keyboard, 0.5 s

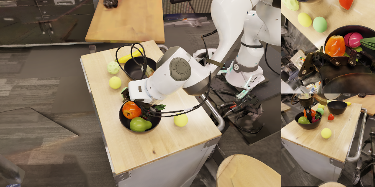R -34 669 493, -43 87 25, 72 50 -48, 87. Camera 728, 0 76 65, 100 0 0

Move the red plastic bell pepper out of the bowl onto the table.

-
